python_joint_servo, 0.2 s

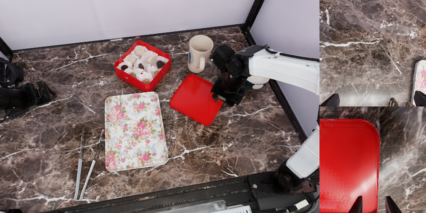R joints 23 103 70 -55 1 62, 305 -287 52, 3 0 -100, -66 -75 -2, 30. L joints -7 86 65 -41 8 -22, 359 331 141, 44 -21 -88, 14 -95 29, 95. Camera -35 4 716, 48 -8 -88, -16 -99 0
right.servo_j([0.410, 1.795, 1.217, -0.955, 0.019, 1.087])
right.gripper.move(0.030)
left.servo_j([-0.123, 1.498, 1.137, -0.717, 0.143, -0.377])
left.gripper.move(0.095)

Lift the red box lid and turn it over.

right.servo_j([0.408, 1.820, 1.204, -0.956, 0.014, 1.086])
